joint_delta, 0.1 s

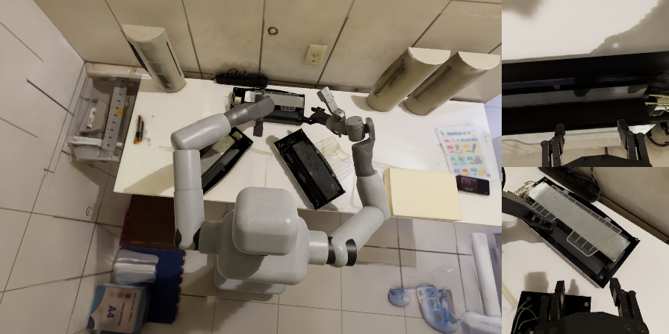R joints 45 43 -26 -97 33 68 35, 558 -160 205, 56 52 -65, 68 -74 0, 58. L joints -103 10 118 -63 22 -26 -50, 627 38 110, 49 -2 -87, 3 100 -1, 68. Camera -12 48 1175, 30 1 -95, 10 -100 2

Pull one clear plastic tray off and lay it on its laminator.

R500501500500500499500501 L516494505515509502510459
